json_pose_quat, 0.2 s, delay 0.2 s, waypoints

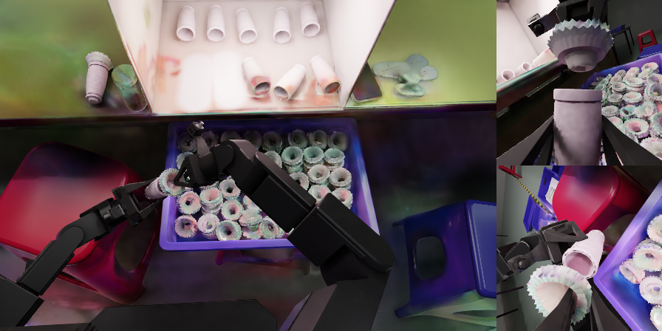R 425 -59 -3, -5 76 -65, 38 -59 -71, 17. L 428 6 -60, 44 -89 12, -79 -45 -42, 46. Camera 107 -176 750, 42 -5 -91, -5 -100 3
{"right": {"position": [0.425, -0.059, -0.003], "rotation": [0.412, -0.890, -0.186, -0.059], "gripper": 0.017}, "left": {"position": [0.428, 0.006, -0.060], "rotation": [0.248, 0.475, -0.461, 0.707], "gripper": 0.046}}

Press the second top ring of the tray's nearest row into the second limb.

{"right": {"position": [0.431, -0.056, -0.013], "rotation": [0.399, -0.892, -0.193, -0.086], "gripper": 0.000}, "left": {"position": [0.428, 0.005, -0.059], "rotation": [0.250, 0.477, -0.459, 0.707], "gripper": 0.001}}
